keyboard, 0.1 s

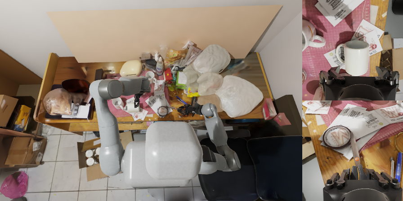R 224 1279 388, -56 79 23, 38 0 92, 37. L -150 1166 415, -25 96 -12, 5 -11 -99, 88. Camera 1320, -2 94 35, 100 2 0

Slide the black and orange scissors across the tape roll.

R> a12 r1 s4 j1 x37
